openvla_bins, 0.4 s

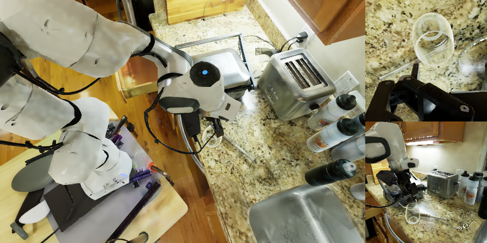R 121 5 781, 20 34 92, -30 -87 39, 84. Camera 871, 0 -43 -90

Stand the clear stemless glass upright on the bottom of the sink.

132 135 132 128 129 130 255
